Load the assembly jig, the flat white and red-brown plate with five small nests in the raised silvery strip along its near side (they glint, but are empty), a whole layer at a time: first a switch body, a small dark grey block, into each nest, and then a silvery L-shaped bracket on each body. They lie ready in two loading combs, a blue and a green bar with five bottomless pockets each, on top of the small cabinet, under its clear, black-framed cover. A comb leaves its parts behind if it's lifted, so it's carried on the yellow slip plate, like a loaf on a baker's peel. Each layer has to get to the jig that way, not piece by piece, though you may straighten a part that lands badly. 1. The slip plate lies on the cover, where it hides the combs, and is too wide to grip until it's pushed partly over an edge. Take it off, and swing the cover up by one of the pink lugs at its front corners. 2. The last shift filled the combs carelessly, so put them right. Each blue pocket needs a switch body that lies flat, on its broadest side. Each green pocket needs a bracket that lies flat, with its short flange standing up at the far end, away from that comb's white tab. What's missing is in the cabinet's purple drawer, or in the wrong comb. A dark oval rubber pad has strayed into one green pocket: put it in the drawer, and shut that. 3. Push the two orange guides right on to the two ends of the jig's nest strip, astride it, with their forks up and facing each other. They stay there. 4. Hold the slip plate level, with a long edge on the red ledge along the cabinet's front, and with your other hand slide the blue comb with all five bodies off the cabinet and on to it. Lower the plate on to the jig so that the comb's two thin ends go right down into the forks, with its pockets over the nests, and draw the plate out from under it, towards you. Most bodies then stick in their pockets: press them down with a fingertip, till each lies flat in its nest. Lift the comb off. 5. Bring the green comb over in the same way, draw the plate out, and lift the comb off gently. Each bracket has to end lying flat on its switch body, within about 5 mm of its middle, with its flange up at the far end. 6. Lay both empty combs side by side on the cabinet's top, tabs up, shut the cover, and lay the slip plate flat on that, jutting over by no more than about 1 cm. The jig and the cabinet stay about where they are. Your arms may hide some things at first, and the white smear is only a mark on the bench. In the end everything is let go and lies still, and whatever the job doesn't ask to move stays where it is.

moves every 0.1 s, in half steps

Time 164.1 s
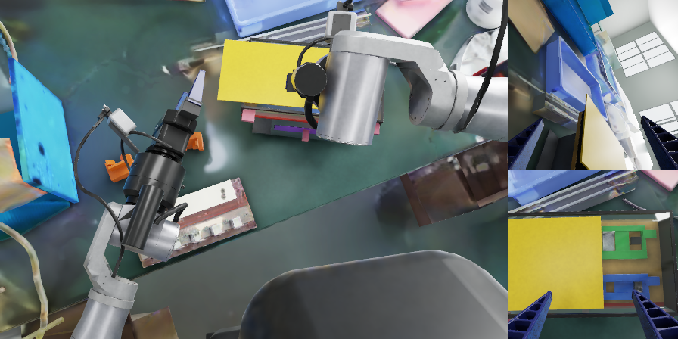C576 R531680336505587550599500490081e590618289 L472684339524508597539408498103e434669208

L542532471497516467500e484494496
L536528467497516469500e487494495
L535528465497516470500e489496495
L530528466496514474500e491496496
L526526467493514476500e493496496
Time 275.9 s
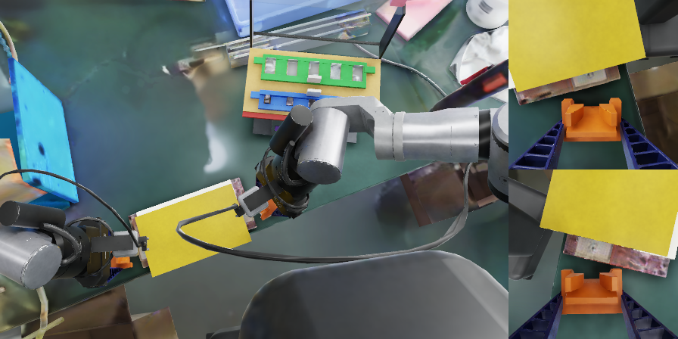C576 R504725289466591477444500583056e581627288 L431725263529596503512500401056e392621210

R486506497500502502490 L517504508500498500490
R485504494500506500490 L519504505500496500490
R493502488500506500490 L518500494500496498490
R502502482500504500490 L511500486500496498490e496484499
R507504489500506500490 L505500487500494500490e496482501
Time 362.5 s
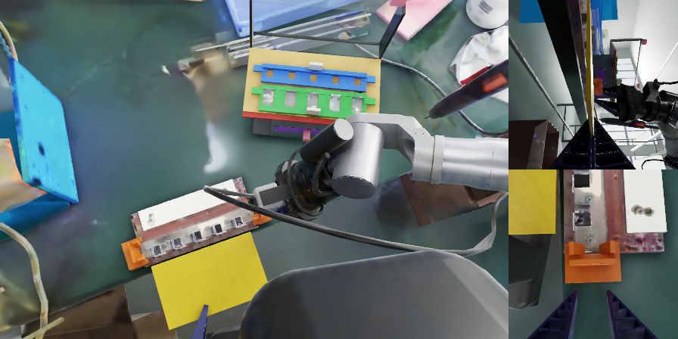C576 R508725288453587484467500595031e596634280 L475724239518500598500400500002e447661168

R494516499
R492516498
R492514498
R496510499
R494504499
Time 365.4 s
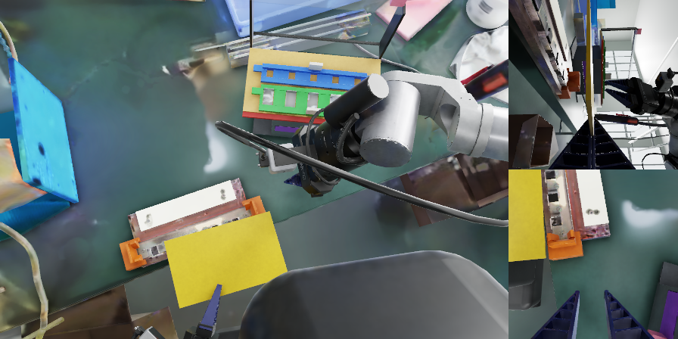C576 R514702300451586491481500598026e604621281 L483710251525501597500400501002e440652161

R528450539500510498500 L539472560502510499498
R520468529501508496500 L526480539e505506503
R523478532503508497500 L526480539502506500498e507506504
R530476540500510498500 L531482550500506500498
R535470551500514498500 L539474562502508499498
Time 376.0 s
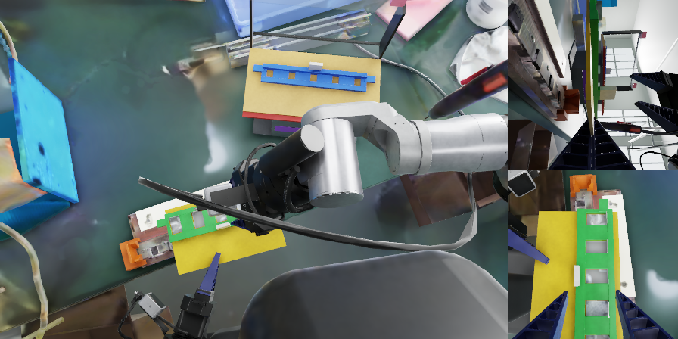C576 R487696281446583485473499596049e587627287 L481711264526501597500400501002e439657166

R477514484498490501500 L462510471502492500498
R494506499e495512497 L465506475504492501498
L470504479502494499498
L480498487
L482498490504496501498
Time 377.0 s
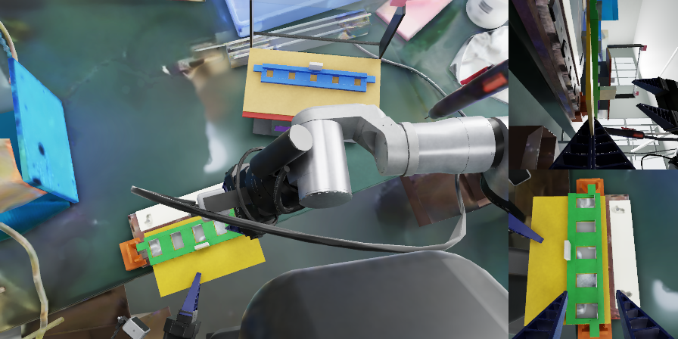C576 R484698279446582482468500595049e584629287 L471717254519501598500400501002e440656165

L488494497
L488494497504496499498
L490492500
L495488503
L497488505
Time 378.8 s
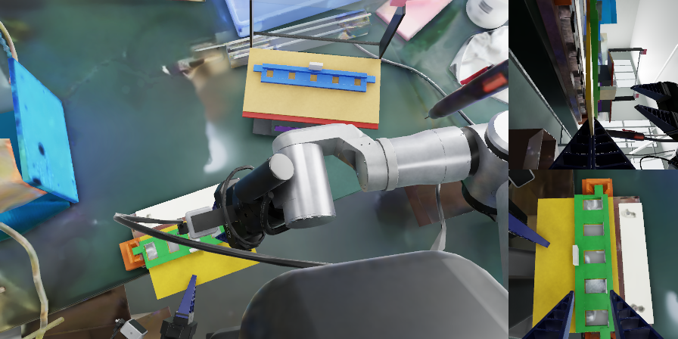C576 R480703274448584483468499595037e579633286 L469721254518499598500400499002e441659168

R488526473501500496492 L502520499
R491520477 L504516499
R496514489 L504510499
R498512489499500498492 L502504499
R496512489499500498492
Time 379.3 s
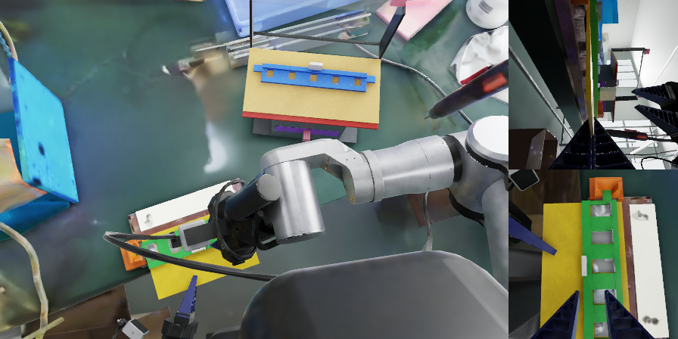C576 R477708269449585484468499595025e575636285 L469724253518500598500400500002e443661171

R495512487
R498510491
R498510491
R498510491
R498510489500500498500
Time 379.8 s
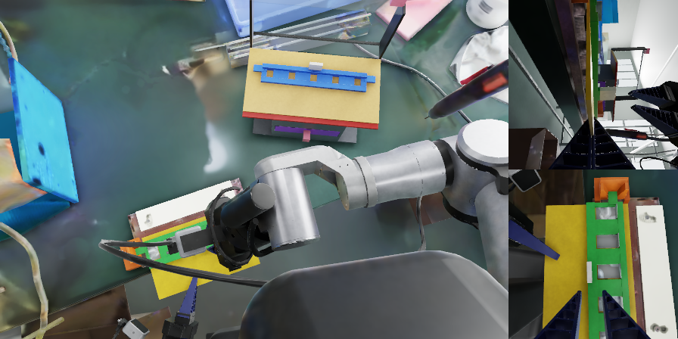C576 R476710267450585484468499595022e573638285 L469724253518500598500400500002e443661171

R497508493
R499504496
hold
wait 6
R493516496500500500495
R487528495500500500495
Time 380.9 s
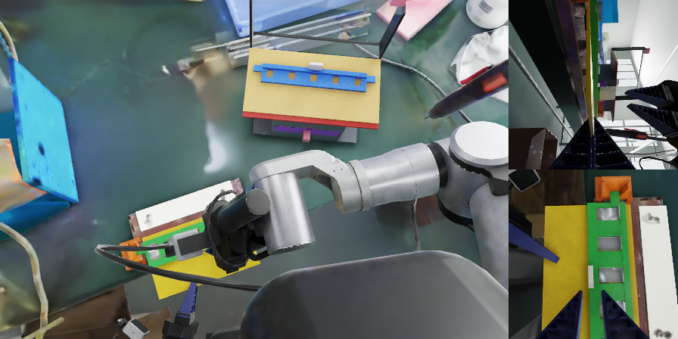C576 R475712266450585484468499595019e571639284 L469724253518500598500400500002e443661171

R487532493
R489526495
R491518494
R493514496
R495512497
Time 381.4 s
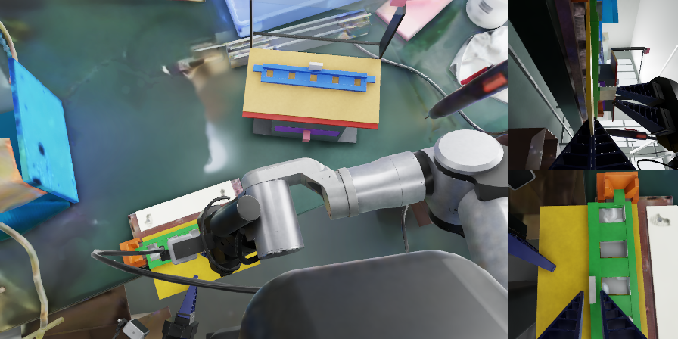C576 R472717265450585484468500595018e568642282 L469724253518500598500400500002e443661171

R494512499
R495510497
R495510497
R495510497
R496510499
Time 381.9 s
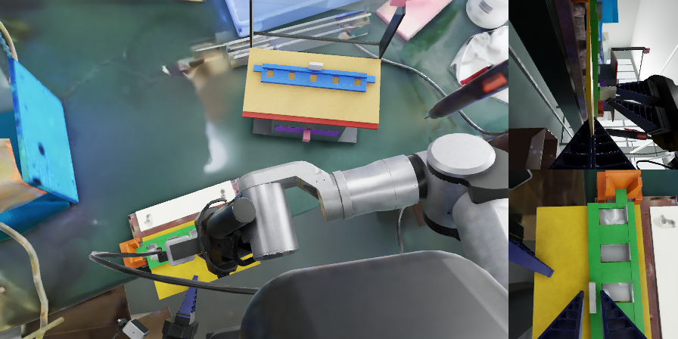C576 R471720264450585484468500595018e567643282 L469724253518500598500400500002e443661171

R498506500500500500491
R500502498500500500491
R500500498500500500495
hold
hold
hold
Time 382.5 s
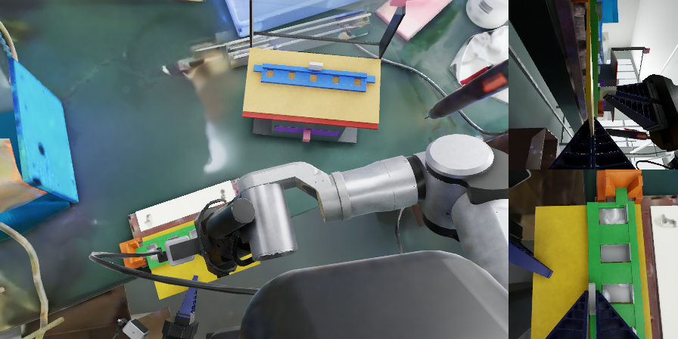C576 R470720264450585484468499595009e566643281 L469724253518500598500400500002e443661171

R500500500500500500491
R500500500500500500491
R500500500500500500495
R500500500500500500495
R500500500500500500495
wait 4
L503500495
R500502500 L505500489
L507500477
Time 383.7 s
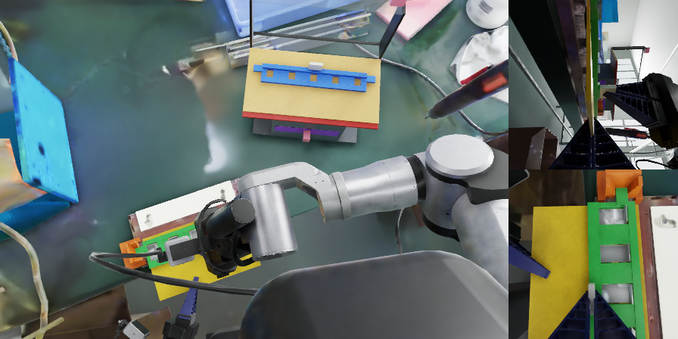C576 R470720264450585484468499595006e566643281 L469724253519500598500400500002e443661171

L512500468
L512500464
L513500462
L513500462
L515500462
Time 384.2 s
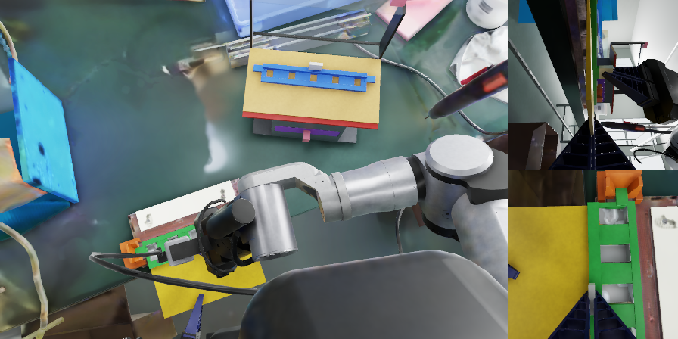C576 R470720264450585484468499595006e566643281 L473724244519500598500400500002e446660168

L514498464
L511498470
L508498475
L506498485
L505498487
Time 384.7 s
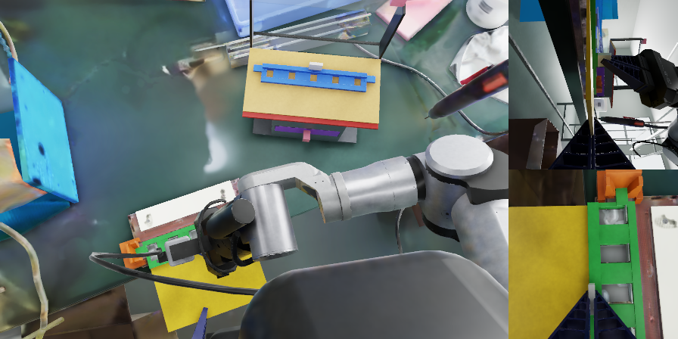C576 R470720264450585484468499595006e566643281 L475723238519499598500400500002e448660167

L505498487
L505502487
L505504487
L505504487
L504502484
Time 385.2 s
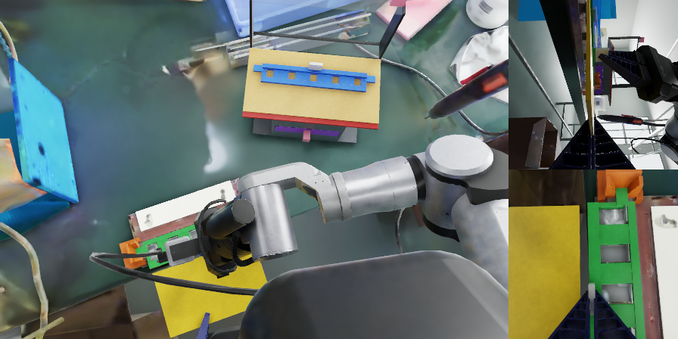C576 R470720264450585484468499595006e566643281 L476723235519499598499400499002e449660167

L503502488
L502502492
L501502496
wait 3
R500502500
R500504500
R500504502
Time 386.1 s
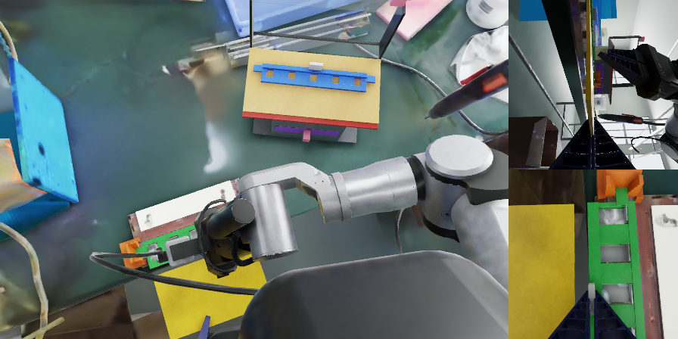C576 R471721264450585484468499595006e566643281 L476723234518499598500400499002e449660167

R499502504
R497500503
R497498503
R498492501
R498486501
R496484501
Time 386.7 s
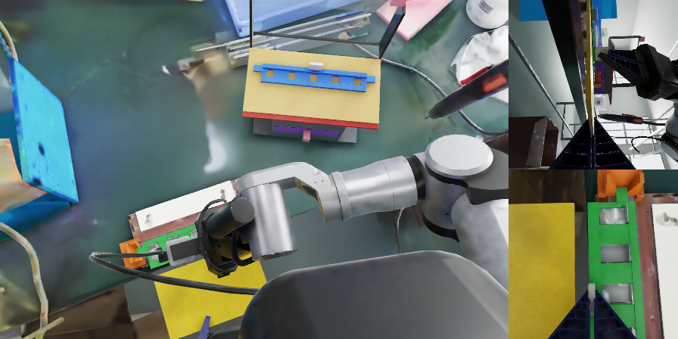C576 R471720264451586484468500595006e566643281 L476723234518499598500400500002e449660167

R496484501
R496484501
R496482501
R496478501
R495474503
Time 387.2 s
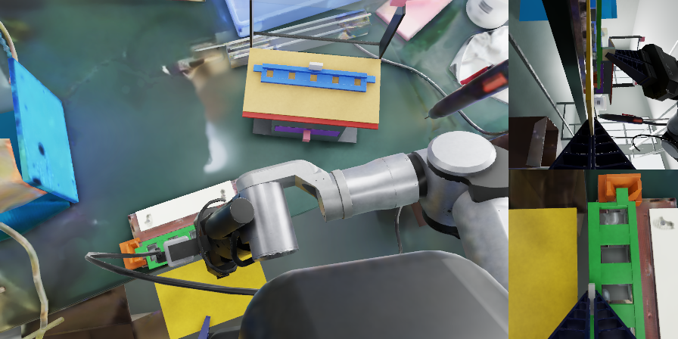C576 R471717264451586483468500595006e566642282 L476723234518499598500400500002e449660167

R495468503
R495462503
R495450503
R495442503
R510450527
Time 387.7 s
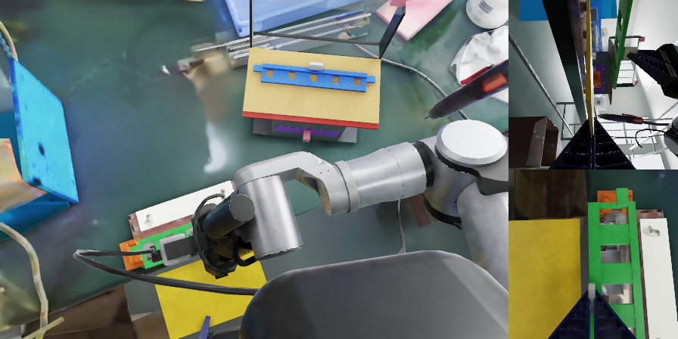C576 R471707265451586483468500595006e567637285 L476723234518499598500400500002e449660167

R526462549
R524476547
R520472539
R523472540
R522474546
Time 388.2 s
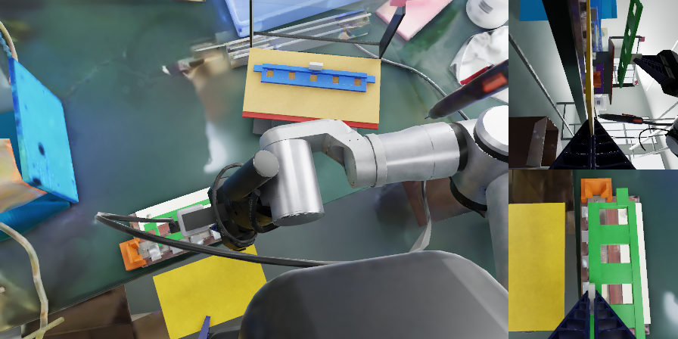C576 R479702275451586483468500595006e575632287 L476723234518499598500400500002e449660167

R509482525
R507484522
R509484523
R510484527
R507486522
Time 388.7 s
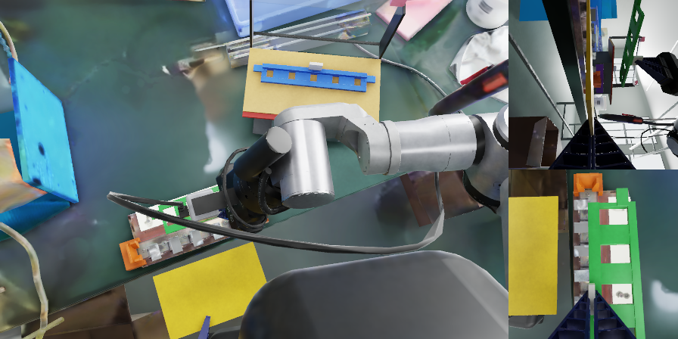C576 R482699280451585483468500595006e579629288 L476723234518499598500400500002e449660167

R506488518
R503490515
R501490513
R503490513
R503490513
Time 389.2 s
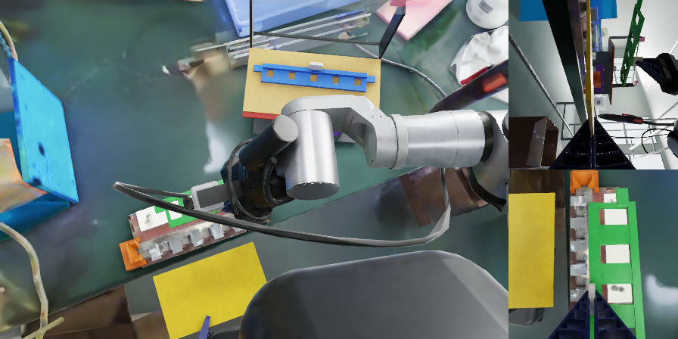C576 R484698283451585483468500595006e580628288 L476723234518499598500400500002e449660167

R503490513
R500490510
R498492508
R497494505
R497494505
R495494503
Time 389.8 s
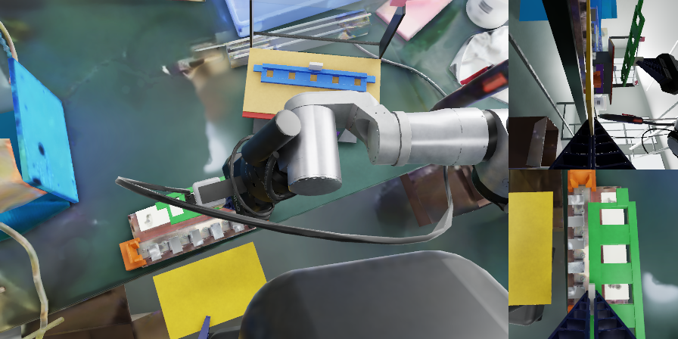C576 R484697284451585483468500595006e581628288 L476723234518499598500400500002e449660167

R497496503
hold
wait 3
L497502512
L494504519
L493500523
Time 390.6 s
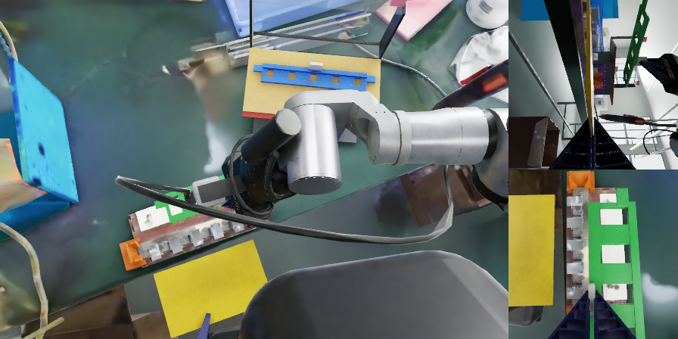C576 R484697284450585484468499595006e581627288 L476724236519500598500400500002e449660167

L492500519
L492500515
L492500515
L492498515
L494496517
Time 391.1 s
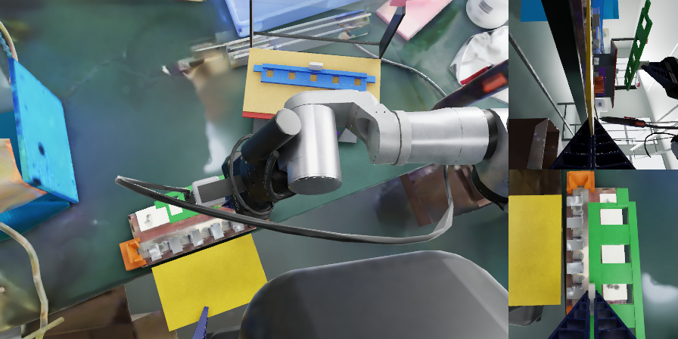C576 R484697284450585484468499595006e581627288 L475725239519500598500400500002e448661168

L494498515
L495498511
L494498507
L497498503
L497498503
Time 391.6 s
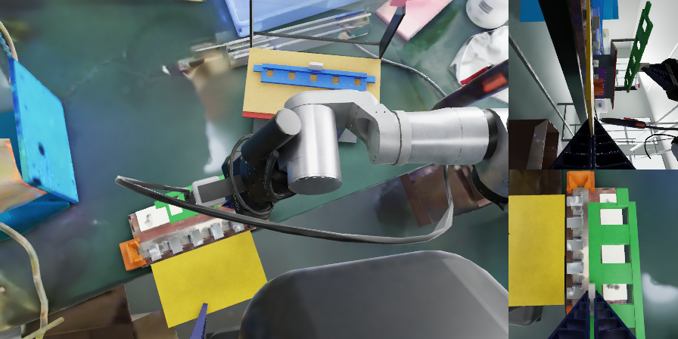C576 R484697284450585484468499595006e581627288 L474724240519500598500400500002e447661168

L497498503
L497498503
L497498503
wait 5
L500498502
L497498505
L497498505
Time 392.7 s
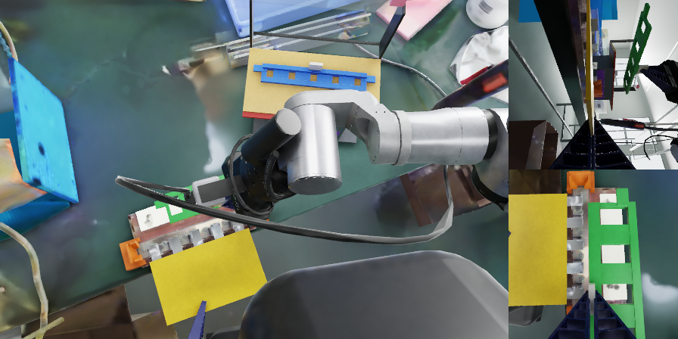C576 R484697284450585484468499595006e581627288 L474724241519499598500400500002e447660168

hold
hold
hold
hold
R520492521500510500495 L500502498
R540486542500518500495 L501502494
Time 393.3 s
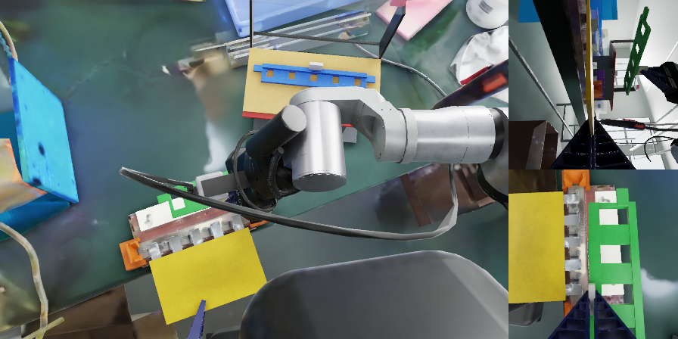C576 R487696288450585486472499596006e584626288 L473724241519500598500400500002e447660168

R550484549500522500495 L502500492
R532490528500514500495 L503500495
R532488528500514500495 L505500489
R540484538498520500495 L508500485
R550484551500524500495 L510500482
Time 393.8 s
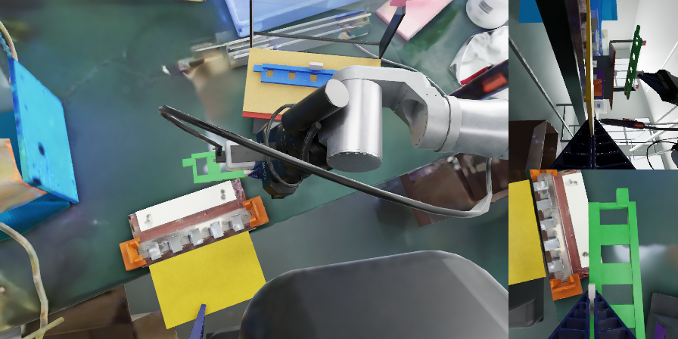C576 R498692299448585495489499599006e594622286 L474724239518499598500400499002e447660168

R530490530500514500495 L507500487
R532490528500514500495 L508502485
R542486539498520500495 L508500481
R552486551500524500495 L511500480
R532492532500514500495 L508502485
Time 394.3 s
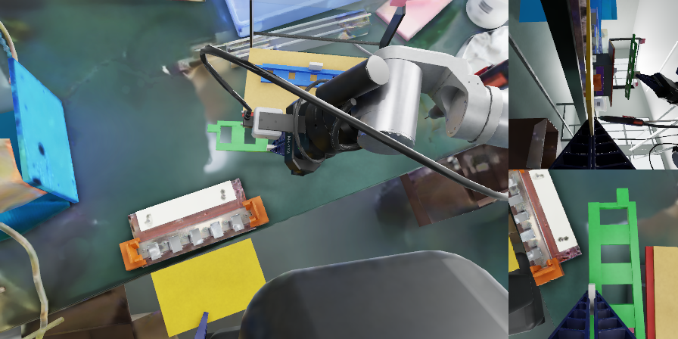C576 R507688308448585503504499600006e601619283 L475724236518499598500400499002e449660167

R534498532500508500495 L506502493
R544498541498508500495 L505500497
R555500554500512500495 L504500499
R534500532500508500495
R534506532
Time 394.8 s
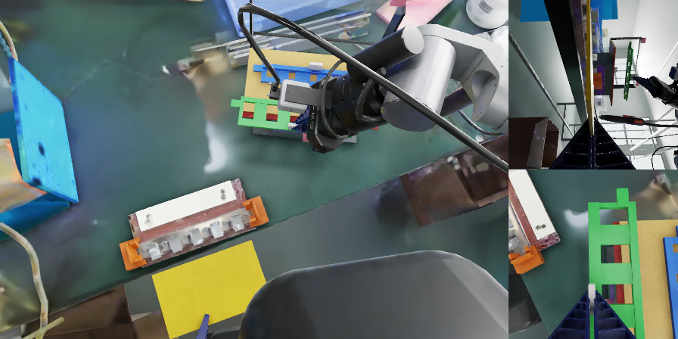C576 R517687318448585507511499599006e606616281 L475724235518500598500400500002e449660167

R542510541
R552514551
R535510533
R519520523
R510530517
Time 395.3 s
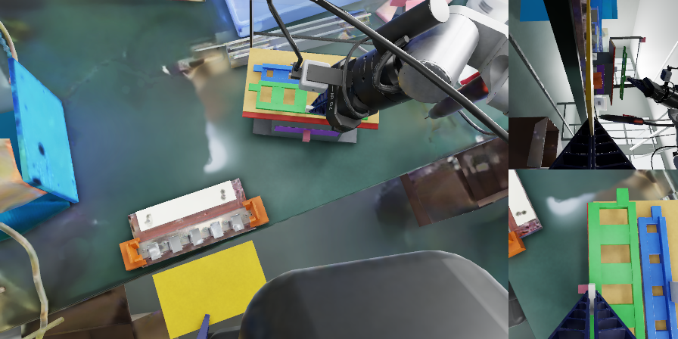C576 R525690328448585508511498599006e607617280 L476724235518500598500400500002e449660167

R507534512
R506528510
R503520505
R502518500e494520499
R500520498e494520499
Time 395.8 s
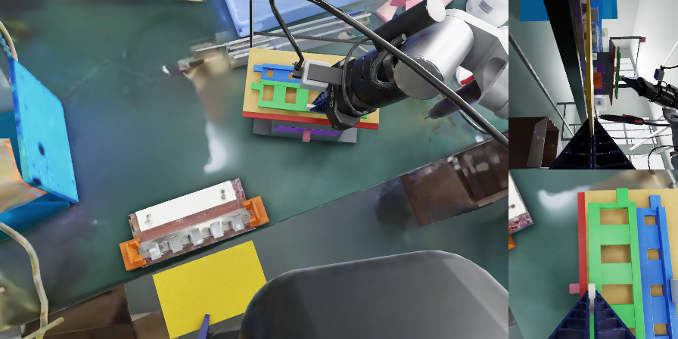C576 R526695330448585507512499599006e606621280 L476724235518500598500400500002e449661167

R500516498
R500514500
R500516498
R500516498
R500514498
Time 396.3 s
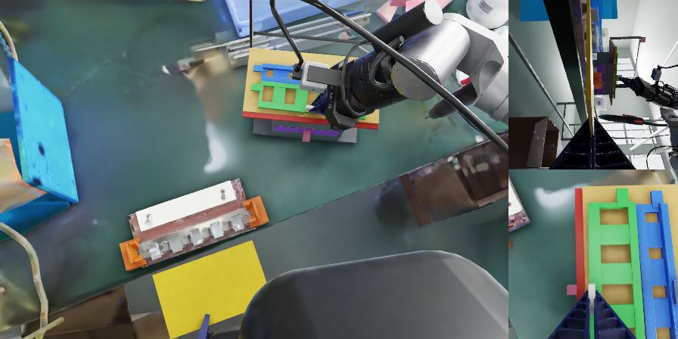C576 R526698331448585507512498599006e605622280 L476724235518500598500400500002e449661167

R500510498
R499506496
R499506496
R499506496
R499506496
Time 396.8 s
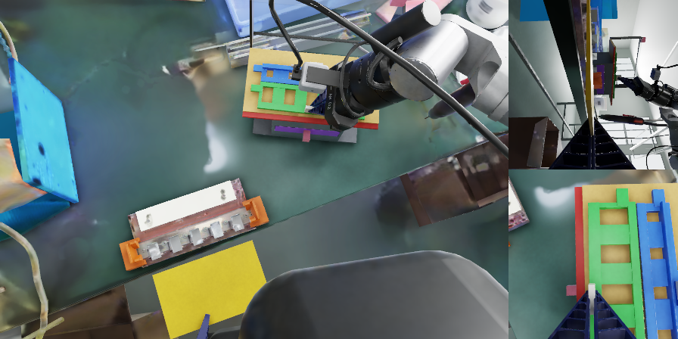C576 R526698330448585507512499599006e605623280 L476724235518500598500400500002e449660167

R501504496
hold
hold
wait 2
R500500500500500500514 L500478498
R500500500500500500505 L500458498
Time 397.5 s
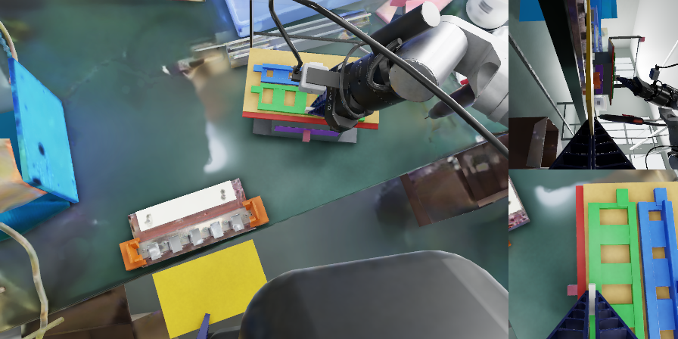C576 R526699330448585507512499599010e605623280 L476722235519500598500400500002e448658165

R500500500500500500510 L501448496
R500500500500500500505 L502448500
R518472500500502500505 L508446535500504500498
R535444500500504500500 L515446567500510500498
R533444508500516500500 L515446575502512499498
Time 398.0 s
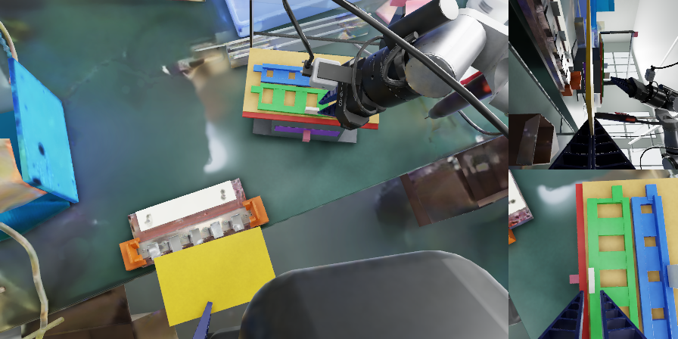C576 R530693330449586508515500599018e609619278 L478709243524500597500400500002e440649158

R518458510500524500500 L511454566502510499498
R512468509500524500500 L509462558500508498498
R514468511502524500508 L511462560500508500498
R514466511502526499508 L512462562502510500498
R514468511500524498500 L510462562502510499498
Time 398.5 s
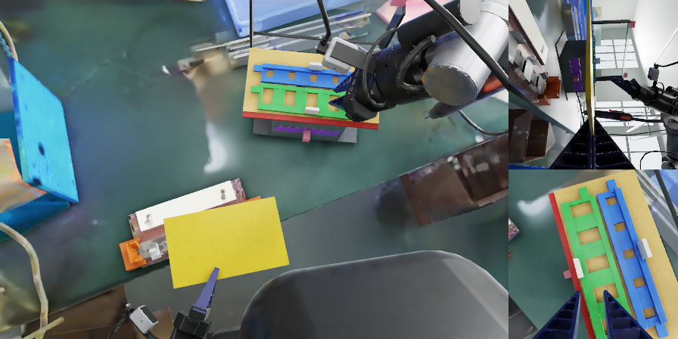C576 R535685332453586520539500592025e613613276 L482701258532501595500400501002e433648160

R514466511500524500500 L510466562500510498498
R517464514500528500500 L512464564502510500498e483510521
R514468511502522499500 L508470553502508500498e488510518
R512470511502522499507 L508476555502512499498
R514470511500526500507 L514480563500518498498
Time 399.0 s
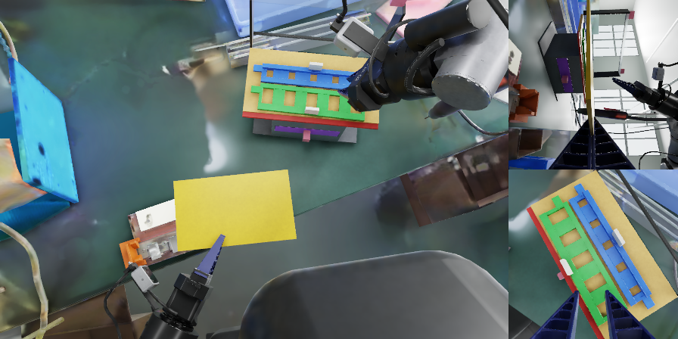C576 R538679334459586529557500582028e615609275 L485695271540501591500400501002e428650166

R514468511502524500500 L515478567502518500498
R516466512502524499500 L515486567502522500498
R518464512500526498500 L517494570500526500498
R514466511500524500500 L513498560500522502498
R517464514500528500508 L507498530502512500498
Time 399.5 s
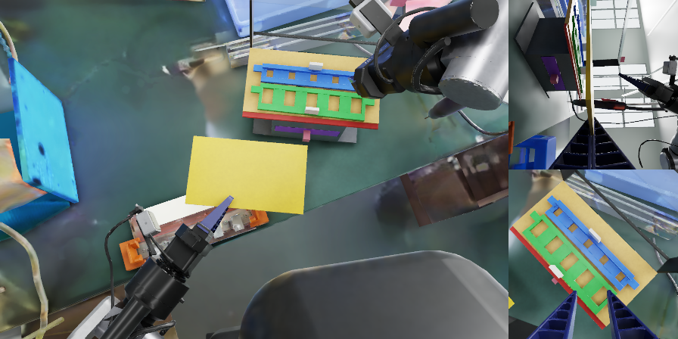C576 R543671337468587538577501564033e615605275 L489692288558500582500400500002e416654186

R521458515500534498508 L502500509
R522454520502538499508
R522458521502538500500
R522464528498536500505
R523466532496536499500
